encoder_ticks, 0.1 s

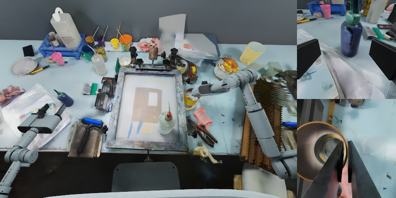R joints 140 -68 -110 -89 27 90 13, 591 -325 115, 38 4 -93, 10 -100 0, 6. L joints -78 -78 90 -109 -8 14 -2, 543 509 91, 91 -6 -42, -6 -100 0, 88. Base. Head -2 61. Camera 171 -4 827, 49 -3 -87, -3 -100 1
3638,1279,796,1039,2350,3077,2195,6,1156,1157,3077,810,1957,2212,2020,88,0,0,2048,2026,2742

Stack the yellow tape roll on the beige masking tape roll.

3632,1277,792,1053,2347,3058,2193,0,1156,1157,3077,810,1957,2212,2020,88,0,0,2048,2026,2741
